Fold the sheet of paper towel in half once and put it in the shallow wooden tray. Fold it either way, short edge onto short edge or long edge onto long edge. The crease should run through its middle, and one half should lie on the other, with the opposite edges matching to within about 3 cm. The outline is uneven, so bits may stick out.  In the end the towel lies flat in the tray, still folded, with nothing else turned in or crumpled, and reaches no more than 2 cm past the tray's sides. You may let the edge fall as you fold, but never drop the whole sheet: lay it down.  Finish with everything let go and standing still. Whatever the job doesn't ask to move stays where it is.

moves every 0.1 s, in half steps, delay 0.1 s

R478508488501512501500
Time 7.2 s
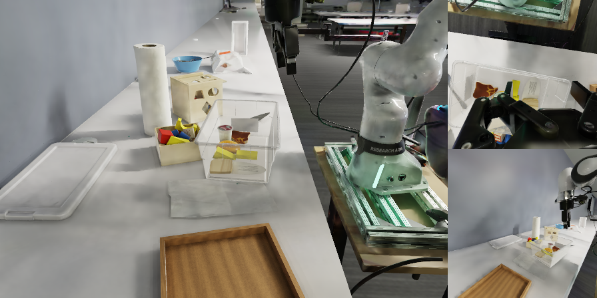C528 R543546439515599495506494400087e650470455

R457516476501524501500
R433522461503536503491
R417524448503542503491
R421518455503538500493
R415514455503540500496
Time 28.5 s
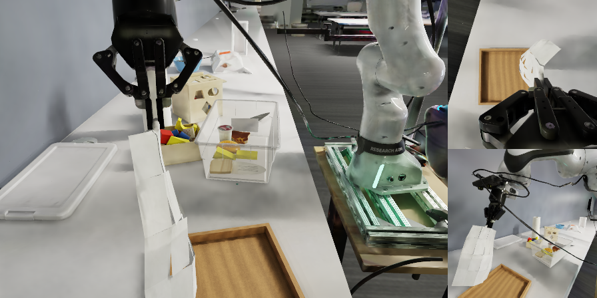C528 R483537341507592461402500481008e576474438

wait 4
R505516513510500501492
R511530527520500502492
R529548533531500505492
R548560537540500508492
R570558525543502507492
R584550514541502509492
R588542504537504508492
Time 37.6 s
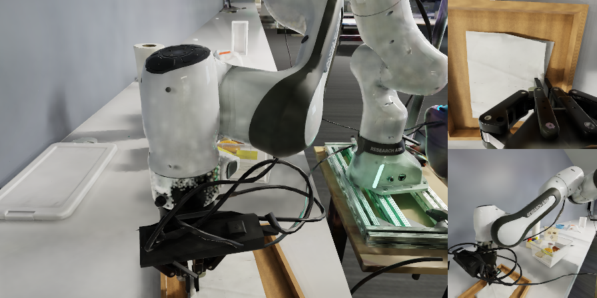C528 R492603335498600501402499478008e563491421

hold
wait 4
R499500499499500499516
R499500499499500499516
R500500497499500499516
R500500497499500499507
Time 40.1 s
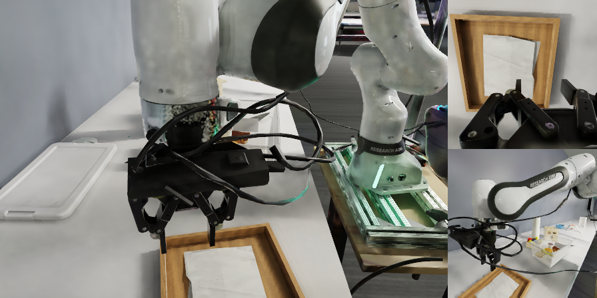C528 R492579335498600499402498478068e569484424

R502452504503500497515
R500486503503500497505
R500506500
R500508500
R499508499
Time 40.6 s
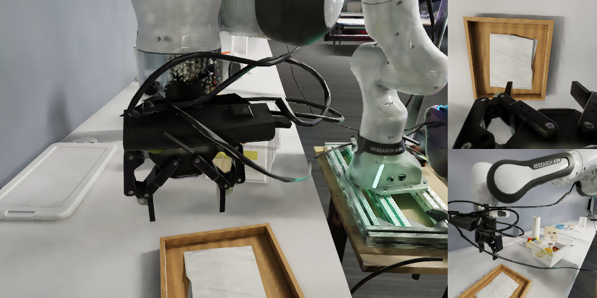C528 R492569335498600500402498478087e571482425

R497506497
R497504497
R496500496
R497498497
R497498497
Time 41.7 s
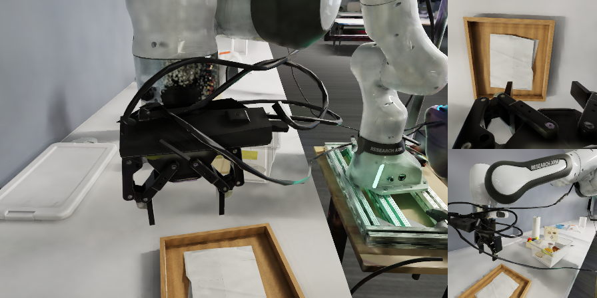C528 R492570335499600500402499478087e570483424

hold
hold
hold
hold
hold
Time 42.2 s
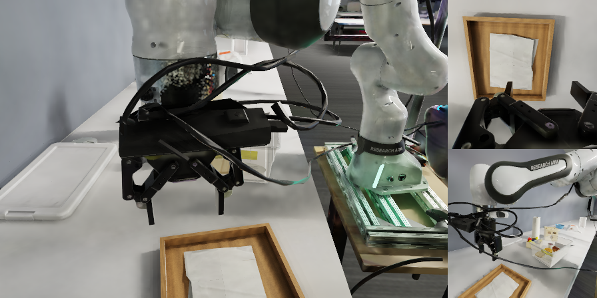C528 R492570335499600500402499478087e570483424

hold
hold
hold
hold
hold
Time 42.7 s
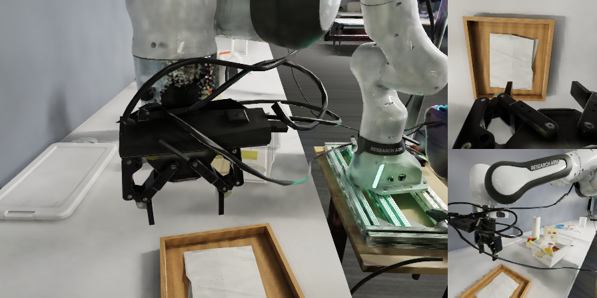C528 R492570335499600500402499478087e570483424

done
